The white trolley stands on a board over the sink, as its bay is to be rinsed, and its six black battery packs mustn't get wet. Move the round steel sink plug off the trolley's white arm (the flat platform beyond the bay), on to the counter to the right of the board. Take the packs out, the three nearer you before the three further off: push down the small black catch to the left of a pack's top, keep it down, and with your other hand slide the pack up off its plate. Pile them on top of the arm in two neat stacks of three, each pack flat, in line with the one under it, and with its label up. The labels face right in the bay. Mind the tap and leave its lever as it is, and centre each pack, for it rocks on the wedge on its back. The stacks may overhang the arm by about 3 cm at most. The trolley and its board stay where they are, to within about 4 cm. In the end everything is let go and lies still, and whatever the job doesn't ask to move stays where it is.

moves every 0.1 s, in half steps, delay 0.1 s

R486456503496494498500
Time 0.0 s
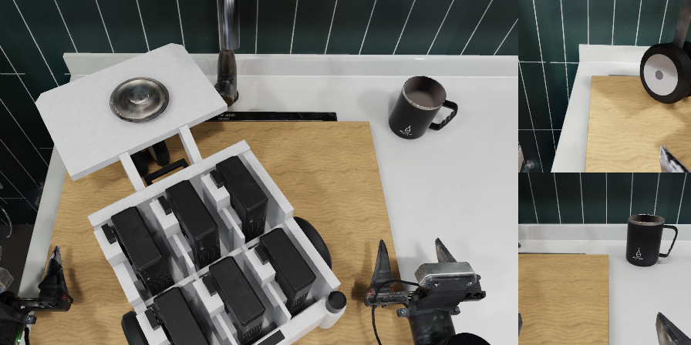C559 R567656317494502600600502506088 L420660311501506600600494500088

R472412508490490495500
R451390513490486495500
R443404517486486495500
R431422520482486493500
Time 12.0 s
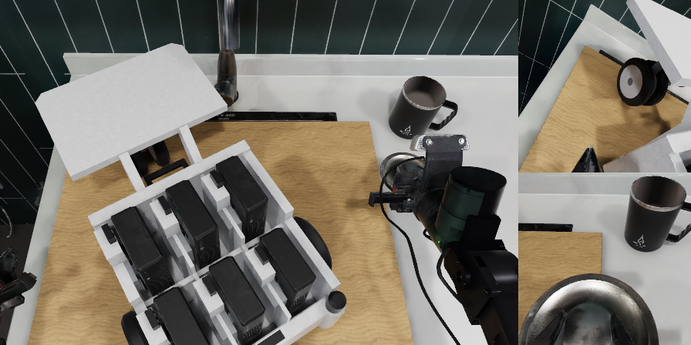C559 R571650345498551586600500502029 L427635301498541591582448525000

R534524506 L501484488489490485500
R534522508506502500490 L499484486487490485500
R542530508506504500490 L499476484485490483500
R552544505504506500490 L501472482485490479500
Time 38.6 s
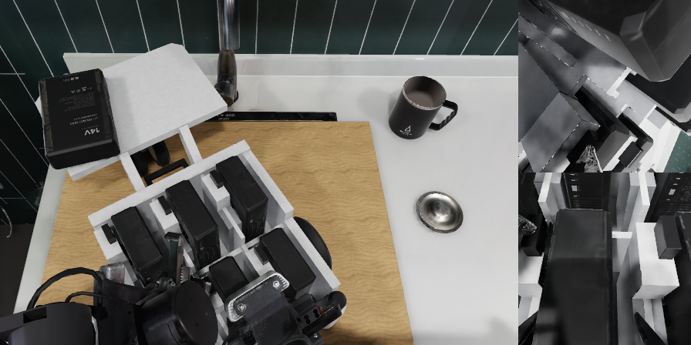C559 R504649288459561568584497554059 L490640292532576557504439579000

R494498500500500504460 L502524498
R496500498500500502460 L502518498
R496500498500500502460 L502520498496502506500
R500500502500502500464 L502520498496502506500
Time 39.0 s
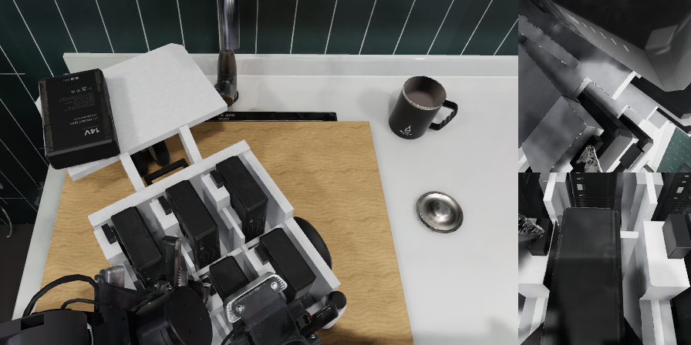C559 R503649288457560567584499554037 L490640292534574558503438578000

R500500502500502500464 L502520498496502506500
R500500500500502500464 L502520498496500504500
R498478508504504506490 L502520498496500504500
R495456514507508512490 L502520498496500506500
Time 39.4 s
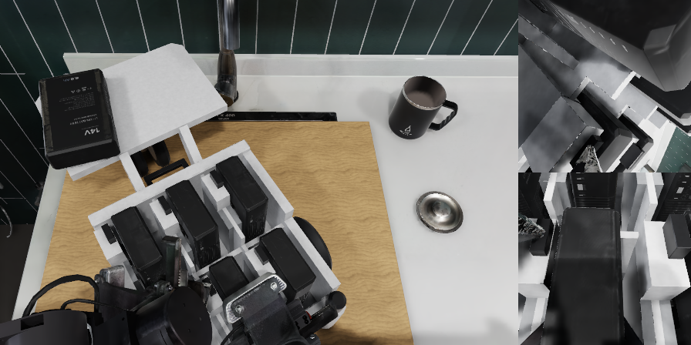C559 R503649288457560568584499554037 L490640292534574558503438578000

R495432514509508513490 L502520498496500506500
R495408516511508515490 L502520498496500506500
R499388518511508517490 L502520498496500506500
R501382520511508515490 L502520498494500506500
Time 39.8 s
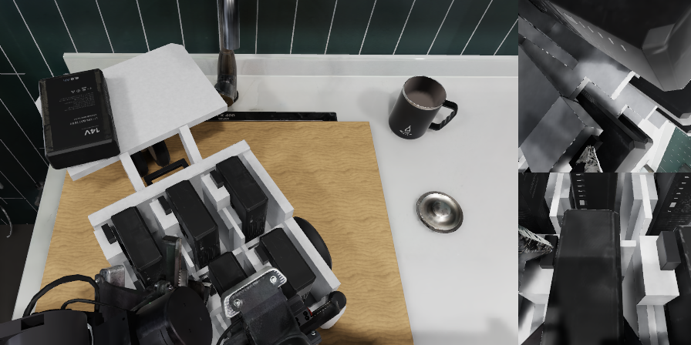C559 R503641288458561567584499554037 L490640292534574558503438578000

R501406518511508513490 L500520496494500504500
R507396510517508517490 L495496490494502504500
R516376503523508519490 L487470483496500506500
R522352499531508526490 L466446466496500506500
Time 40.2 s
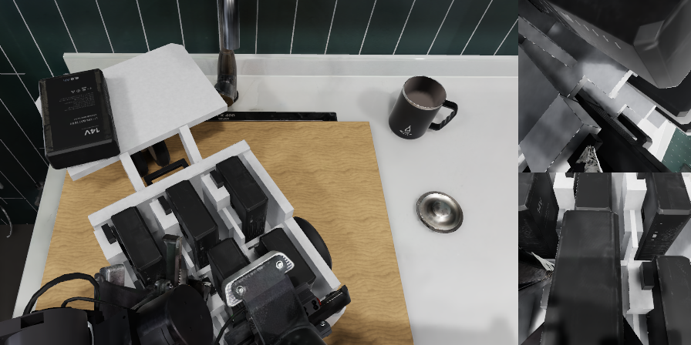C559 R504628286456559568583498555037 L490638292533575557504439579000

R526346501535512528490 L446434457
R522372505535508520490 L434442460
R516396509537502512490 L430458468502498502500
R509426513528502510490 L453482481
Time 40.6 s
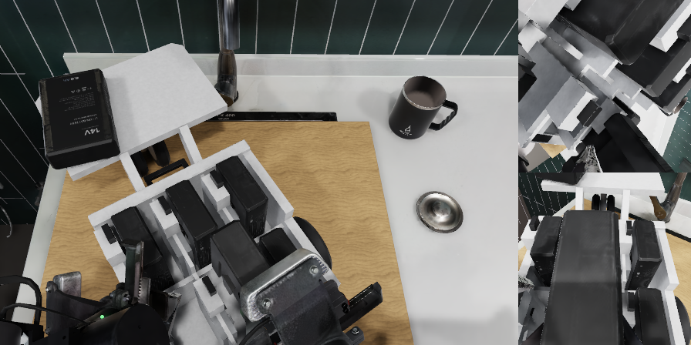C559 R506610284452545575582493557037 L479627283533576555506440580000

R503434514530498508490 L460494492502500502500
R497434518538494504490 L458502496502502500500
R495432520544490500490 L452504493502504500500
R493430518544488500490 L456504492502506502500
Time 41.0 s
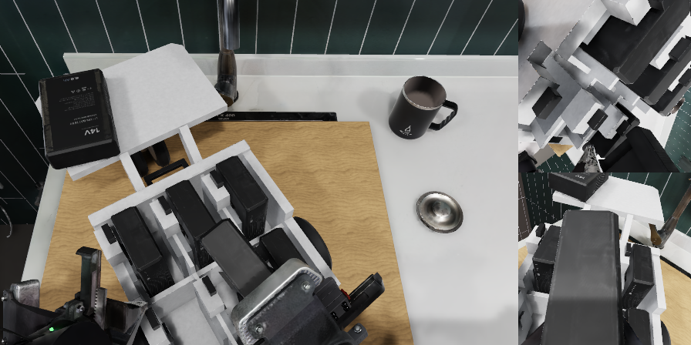C559 R504607284446537576573476564037 L471625281535575556506439579000

R491430522542488500490 L460506492500506502500
R485432523542486500490 L462506494500506502500
R477436527542484502490 L466506494500506502500
R472436529540482502490 L468506494502506502500
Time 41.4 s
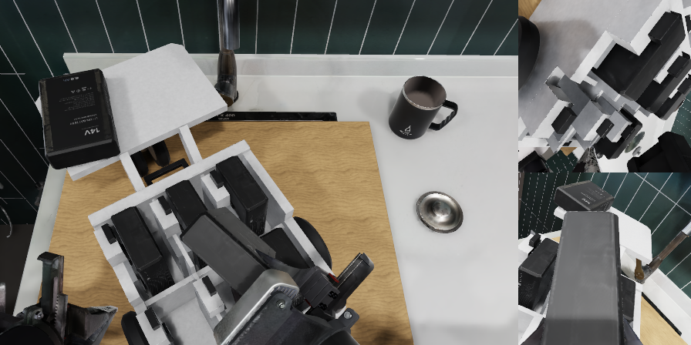C559 R501604288441526576561453564037 L464626280538575555508438578000

R468430530540480504490 L470506494
R468426532542478506490 L472506494
R466422530544478508490 L476506495500504502500
R464418528546476508490 L478506495
